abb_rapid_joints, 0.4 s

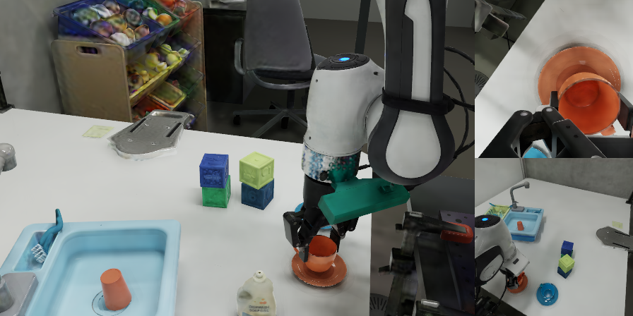R joints -16 35 -7 -152 -25 188 57, 349 -110 43, 0 0 -100, 80 61 0, 59. Camera 340 492 569, 22 -84 -50, -97 -25 0
MoveAbsJ [-15.8,35.4,-7.2,-152.0,-25.5,187.8,57.0], vmax, fine, tool0;
g_MoveTo 59.3;

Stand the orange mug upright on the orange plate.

MoveAbsJ [-15.5,36.9,-7.5,-151.2,-25.3,188.6,57.1], vmax, fine, tool0;
g_MoveTo 18.7;
